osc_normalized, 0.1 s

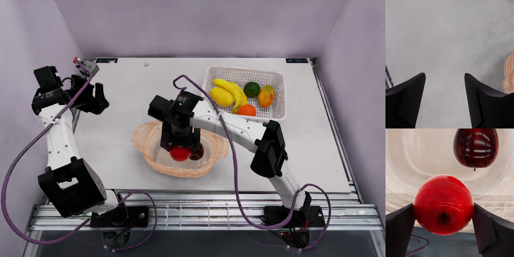R 199 89 149, 22 6 -97, -5 -100 -7, 75. L 340 369 240, 74 -34 -59, -41 -91 0, 59. Camera -204 30 933, 52 2 -85, 0 -100 -2

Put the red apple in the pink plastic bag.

[-0.011, -0.027, -0.092, -0.016, 0.012, 0.006, -0.22, 0.000, 0.000, 0.000, 0.000, 0.000, 0.000, -0.40]
